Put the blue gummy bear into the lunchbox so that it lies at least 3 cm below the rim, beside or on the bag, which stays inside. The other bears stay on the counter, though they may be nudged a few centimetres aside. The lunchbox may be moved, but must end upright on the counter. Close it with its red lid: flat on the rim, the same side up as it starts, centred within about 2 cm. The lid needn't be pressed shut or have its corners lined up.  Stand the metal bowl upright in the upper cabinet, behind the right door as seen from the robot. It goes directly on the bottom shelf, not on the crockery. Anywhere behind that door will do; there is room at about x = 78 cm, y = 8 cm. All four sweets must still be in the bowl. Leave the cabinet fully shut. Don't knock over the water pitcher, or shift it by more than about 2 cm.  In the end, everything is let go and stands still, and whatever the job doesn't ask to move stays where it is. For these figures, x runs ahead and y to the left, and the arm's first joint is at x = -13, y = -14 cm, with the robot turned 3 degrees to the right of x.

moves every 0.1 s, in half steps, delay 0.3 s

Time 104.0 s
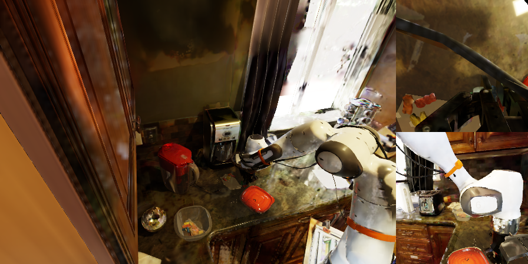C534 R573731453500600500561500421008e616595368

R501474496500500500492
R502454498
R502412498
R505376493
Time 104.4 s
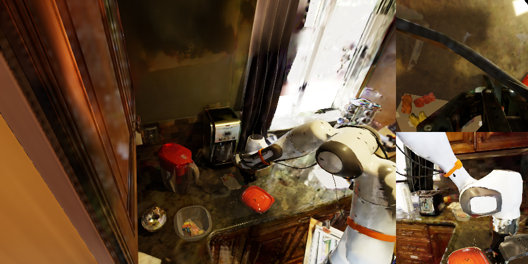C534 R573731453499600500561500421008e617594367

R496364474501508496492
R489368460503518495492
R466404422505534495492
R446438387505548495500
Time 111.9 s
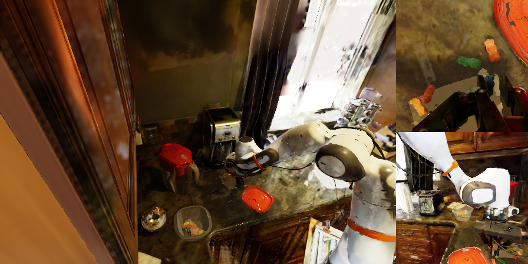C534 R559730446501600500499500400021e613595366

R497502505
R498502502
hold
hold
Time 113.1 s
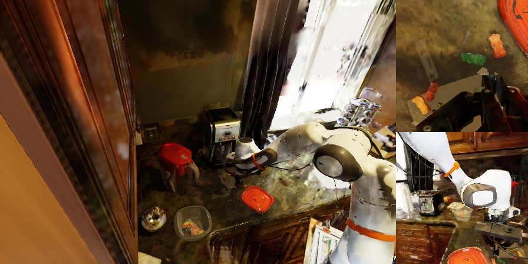C534 R558730447499600501498501400010e613595367

R508456492
R512462489
R514470489
R516476488
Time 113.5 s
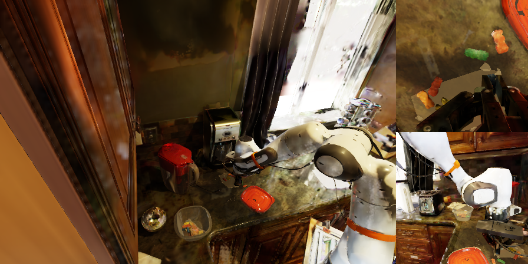C534 R557728448498600502498502400010e613595367

R516480488
R516480488
R515480493
R513486495
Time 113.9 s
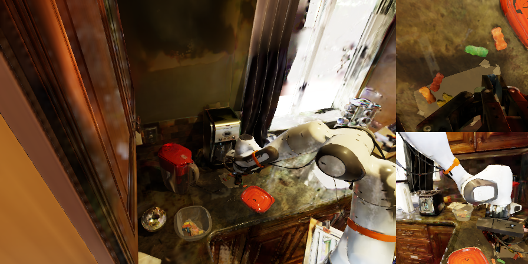C534 R557727448498600501498501400010e614594366

R509492496
R507500496
R503504495
R502504498
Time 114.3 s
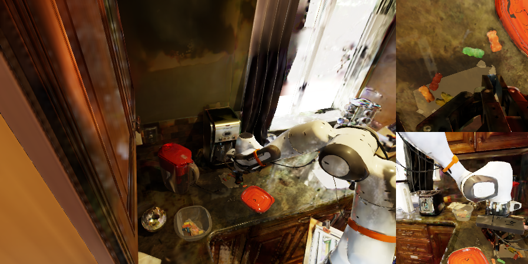C534 R558724447499600500499500400010e615593365

hold
hold
R496500501
R496500501
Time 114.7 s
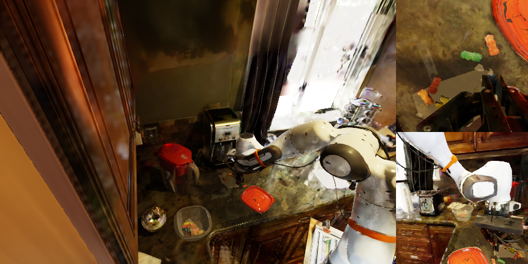C534 R559724446500600500498500400010e615593365

R497500503
hold
hold
hold
hold
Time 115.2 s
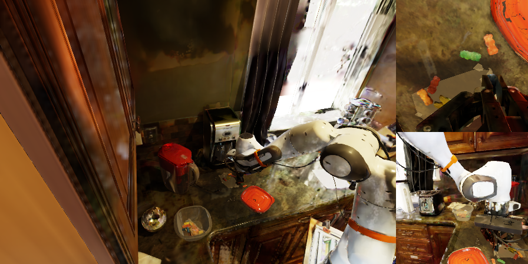C534 R559724446500600501497501400010e616593364

hold
R498482502
R498462502
R498418500
R502382498
R492368481498496498490
R480370468497492497490
R453408437499482494490
R429444414502472489490
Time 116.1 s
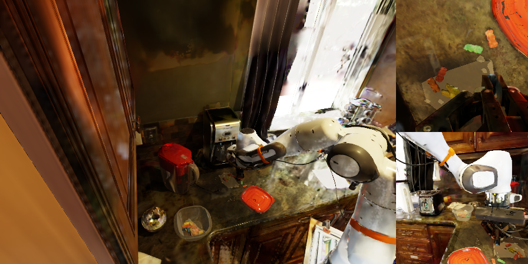C534 R558711447499600502498502400010e620590360

R405480388503464487490
R389500376505458485490
R386508370505456485490
R389510372505456485490
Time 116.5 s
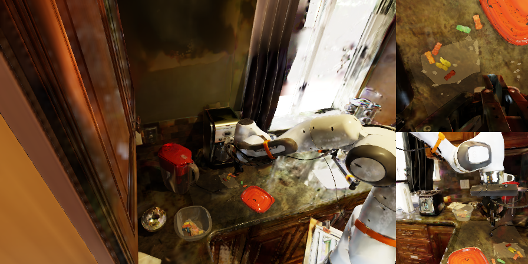C534 R548698437501600505511505401010e624587354

R389512376504456483490
R389512382506456482490
R382512386506454482490
R378512386506454482490
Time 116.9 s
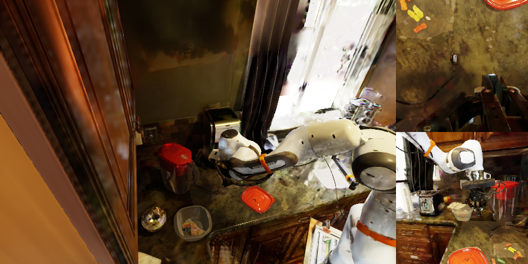C534 R530699416505599510534507406010e620587350

R378512390504456483490
R379512394504460483490
R394514411505466485490
R405514427503470485490
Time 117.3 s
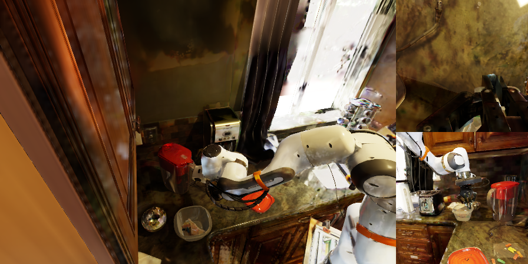C534 R513699396508598516557509418010e613589348

R430514452501478487490
R448512471500486490490
R469510489500492492490
R483508498498494492490
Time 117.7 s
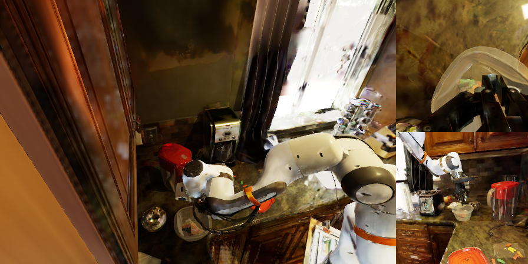C534 R499700382509597521570509429010e605593347

R492506500498496492490
R494506499496496493490
R496506499497496495490
R496506499497496495490
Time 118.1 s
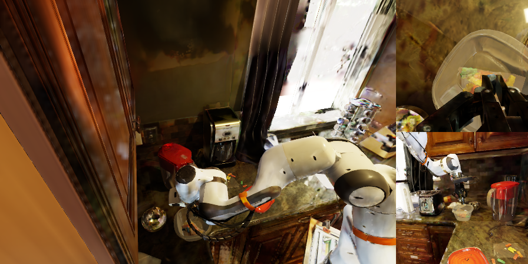C534 R496700381510597522572509431010e601595347

R496506499497498495490
R496506501
R496504501
hold
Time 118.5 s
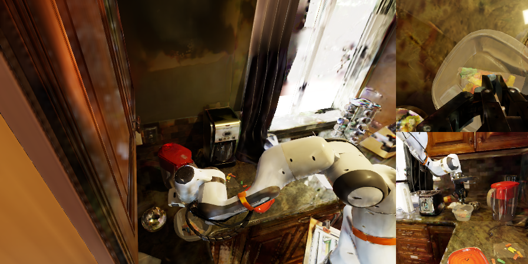C534 R496700381511597522573507432010e600595347

hold
R502498498
R503498497
R503498497
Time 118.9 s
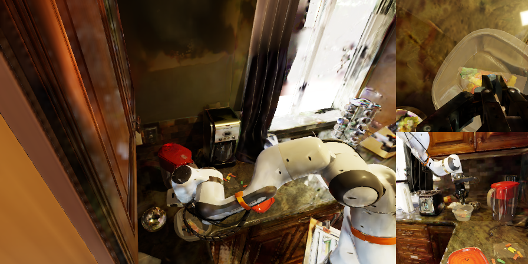C534 R495701381512597522573506432010e599596348

R503498497
R503498497
R503498497
R506518501
R510536506498500498490
R513570513
R513600520495500497490
R509616523
R508618525498498498490
R505594521
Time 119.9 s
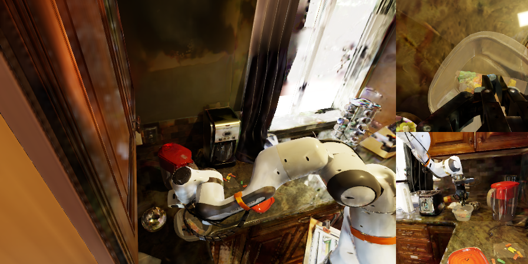C534 R497707382515597520573503431010e597598349

R501570520
R498542517503496503514
R495524515505496505511
R495512513505496505511
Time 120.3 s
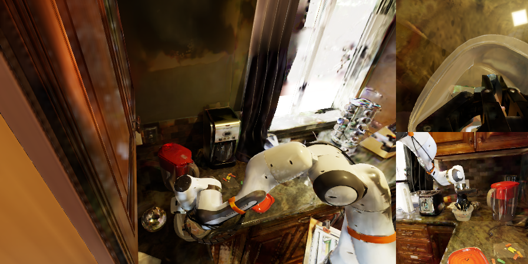C534 R499722384518597517572499431010e593602352

R497508513505496505500
R497508513505496505500
R497508513505496505500
R499508513505496503500
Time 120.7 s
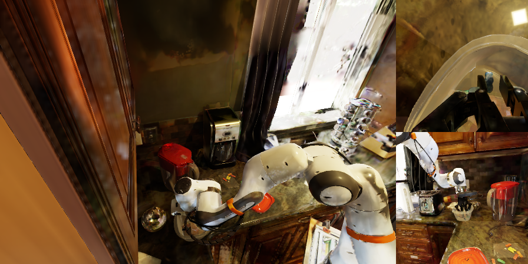C534 R499724385517597517572499431021e592603353

R500508508
R501504504
hold
hold
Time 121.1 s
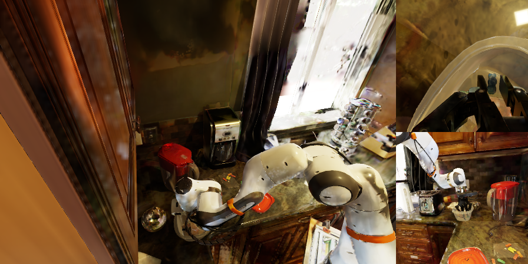C534 R499725386516597518573501432021e592603353

hold
hold
hold
hold
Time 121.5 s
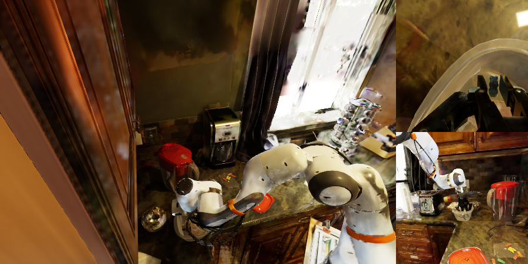C534 R499725386516597519574501432021e592603353

hold
R497480497
R494460493
R488414484
R484376475
R487360470498504498500
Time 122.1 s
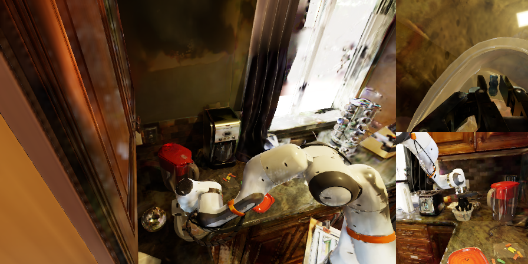C534 R499724386515597519574502432021e593602352

R494360464496506499500
R524396472494520499500
R551430480492530502500
R587466493493550504500
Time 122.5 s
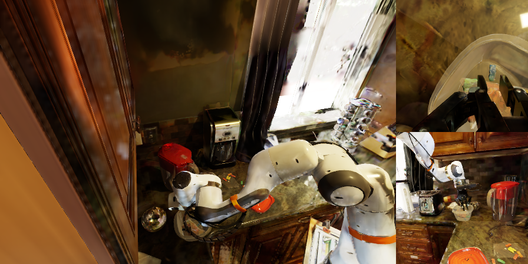C534 R495706384513597522573505432021e597598350

R617488500494564508500
R637502508494572510500
R644508510495576513500
R642516513497576515505
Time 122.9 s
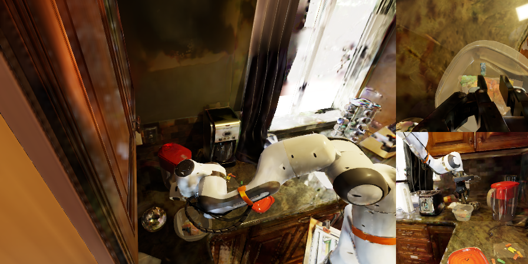C534 R503698384515597518560506420021e605593348

R638522513498578517505
R633530517498578517505
R629536518498578517500
R624540521498578517500
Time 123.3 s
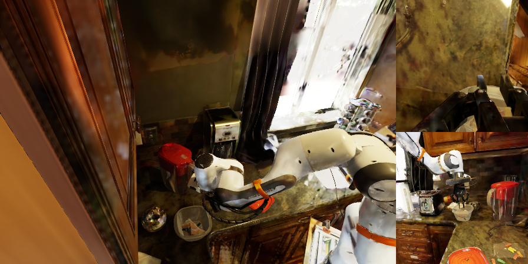C534 R520700389516598513531508405024e615588346

R618544524498578517500
R615546527498578517500
R611548528498578517500
R607548529498578517505
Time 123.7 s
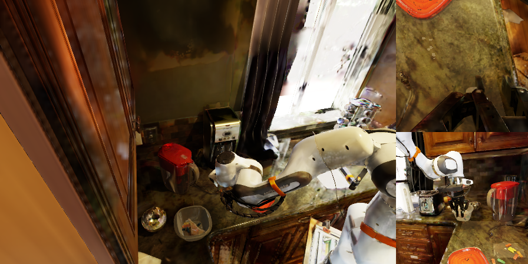C534 R540707395512599508489509401027e626585344

R603548530500576516505
R590540525499568515500
R576532519499558515500
R552520511498544511500
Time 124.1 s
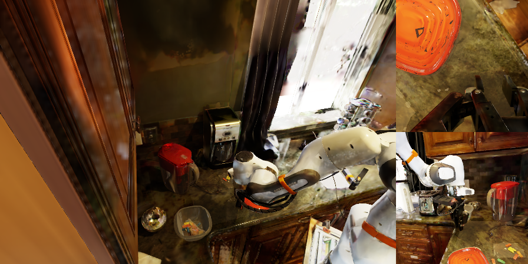C534 R557716402508600504453508412032e633584343

R534510507500534508500
R516502500499522506500
R505496497499514504500
R501494496499510504500
